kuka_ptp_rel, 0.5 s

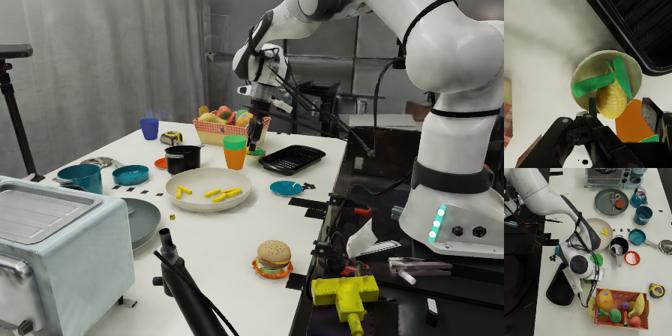R joints -36 55 -8 -79 29 128 -88, 551 -441 59, 13 23 -96, -48 87 14, 54. Camera 118 756 503, 31 -87 -38, -94 -34 0

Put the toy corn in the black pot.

PTP_REL {A1 0.18, A2 0.11, A3 -0.28, A4 0.15, A5 0.26, A6 -0.11, A7 -0.12}
GRIP(53.3)
